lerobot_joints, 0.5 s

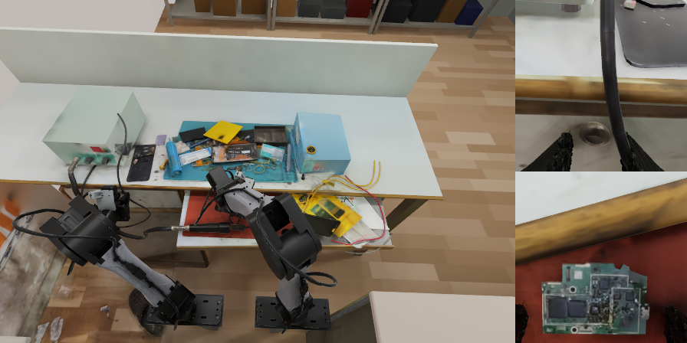R joints 36 103 59 -33 15 49, 313 17 16, 33 -9 -94, -27 -96 0, 90. L joints 57 122 46 40 51 28, 343 425 12, 93 -2 -36, 0 -100 4, 33. Camera -85 -36 874, 54 0 -84, 3 -100 2
{"right_j1.pos": 35.6, "right_j2.pos": 103.4, "right_j3.pos": 59.5, "right_j4.pos": -32.8, "right_j5.pos": 14.9, "right_j6.pos": 48.8, "right_grip.pos": 95, "left_j1.pos": 56.6, "left_j2.pos": 122.4, "left_j3.pos": 45.6, "left_j4.pos": 40.2, "left_j5.pos": 51.2, "left_j6.pos": 27.8, "left_grip.pos": 35}

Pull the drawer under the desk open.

{"right_j1.pos": 35.3, "right_j2.pos": 103.7, "right_j3.pos": 59.8, "right_j4.pos": -33.4, "right_j5.pos": 14.5, "right_j6.pos": 48.6, "right_grip.pos": 76, "left_j1.pos": 56.0, "left_j2.pos": 122.2, "left_j3.pos": 45.6, "left_j4.pos": 42.0, "left_j5.pos": 50.3, "left_j6.pos": 27.9, "left_grip.pos": 25}
